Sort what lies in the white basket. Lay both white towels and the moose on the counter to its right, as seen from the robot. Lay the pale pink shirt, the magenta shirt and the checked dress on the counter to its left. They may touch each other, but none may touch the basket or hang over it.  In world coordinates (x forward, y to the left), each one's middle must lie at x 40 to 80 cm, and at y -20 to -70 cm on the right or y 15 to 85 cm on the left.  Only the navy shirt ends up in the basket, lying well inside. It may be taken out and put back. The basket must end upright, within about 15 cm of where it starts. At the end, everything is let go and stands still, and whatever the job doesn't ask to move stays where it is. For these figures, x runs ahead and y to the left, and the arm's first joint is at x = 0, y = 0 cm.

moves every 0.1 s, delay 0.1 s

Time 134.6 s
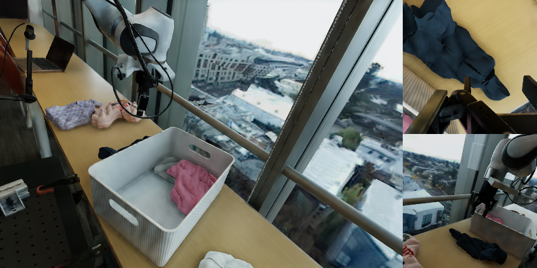C529 R460588428484598513475483595065e408473331

R541503476497497495500
R541503477497498495500
R541503477497498495500
R542503478497497496500
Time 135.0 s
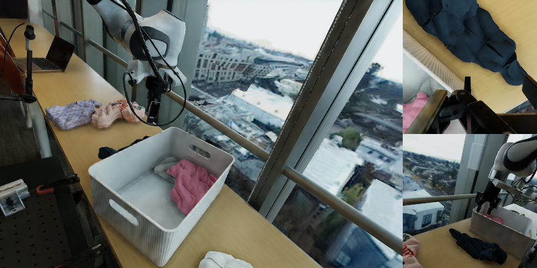C529 R471589419487599511475486596065e411473329

R543503478497497496500
R544503479497497496500
R546503480497497495500
R546503482497497495500
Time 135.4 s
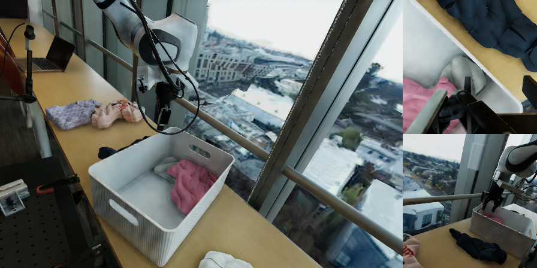C529 R482590410490599509476489596065e413473327

R547504483496498496500
R548506483496498496500
R550508484496497496500
R551510484496497496500
